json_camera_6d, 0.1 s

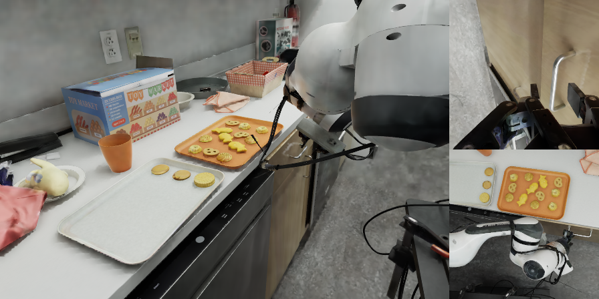R 277 -5 972, -14 52 84, -77 -59 24, 37. Camera 577, -5 -89 -46
{"arm": {"position": [0.277, -0.005, 0.972], "rotation": [-0.624, 0.613, -0.484, -0.769, -0.593, 0.240], "gripper": 0.037}}

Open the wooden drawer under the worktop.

{"arm": {"position": [0.274, 0.005, 1.002], "rotation": [-0.619, 0.625, -0.476, -0.773, -0.590, 0.232], "gripper": 0.038}}
